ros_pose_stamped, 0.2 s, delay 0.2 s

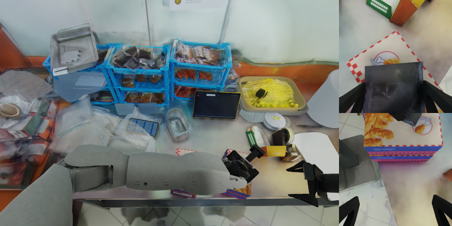R 311 -394 190, 19 58 -79, 95 -30 1, 90. L 387 -236 162, 39 -47 -79, -79 -62 -2, 69. Base. Head 0 55. Camera 161 60 849, 58 0 -82, 0 -100 0
right_pose: {position: {x: 0.3115, y: -0.3941, z: 0.1895}, orientation: {x: -0.763, y: -0.561, z: -0.262, w: 0.185}}
right_gripper: {position: 0.0897}
left_pose: {position: {x: 0.3867, y: -0.2362, z: 0.1620}, orientation: {x: 0.851, y: -0.416, z: 0.293, w: 0.132}}
left_gripper: {position: 0.0689}
base: {forward: 0.0000, left: 0.0000, turn_left: 0.000}
head: {pan: 0.000, tilt: 0.954}

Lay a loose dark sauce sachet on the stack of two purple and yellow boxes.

right_pose: {position: {x: 0.3115, y: -0.3943, z: 0.1895}, orientation: {x: -0.763, y: -0.561, z: -0.262, w: 0.184}}
right_gripper: {position: 0.0900}
left_pose: {position: {x: 0.3862, y: -0.2355, z: 0.1357}, orientation: {x: 0.852, y: -0.415, z: 0.290, w: 0.134}}
left_gripper: {position: 0.0900}
head: {pan: 0.000, tilt: 0.955}
